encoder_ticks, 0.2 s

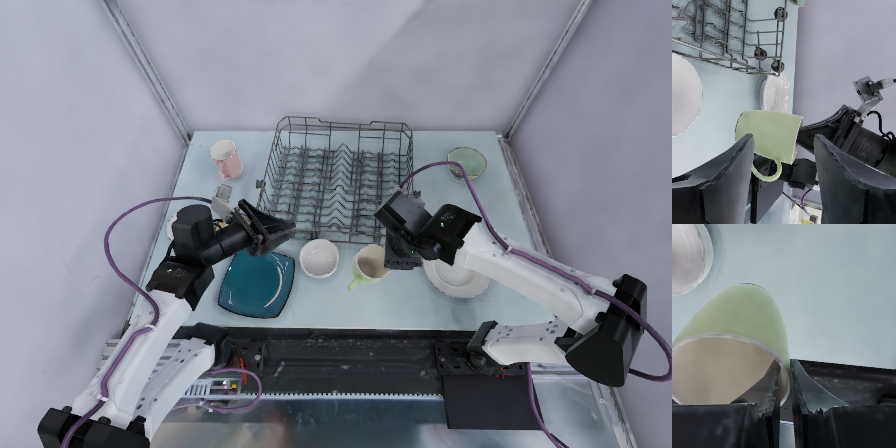R joints 50 76 65 -57 10 50, 183 -91 168, 38 18 -91, 0 -98 -20, 5. L joints -12 43 33 -12 31 -64, 231 139 238, 66 -68 -32, 6 -38 92, 43. Camera -119 12 855, 51 2 -86, 1 -100 -2
2617,2911,2792,1399,2160,2621,5,1914,2541,2423,1908,2406,1320,43

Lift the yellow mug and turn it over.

2540,2825,2767,1549,2041,2519,0,1895,2580,2393,2070,2487,1220,42
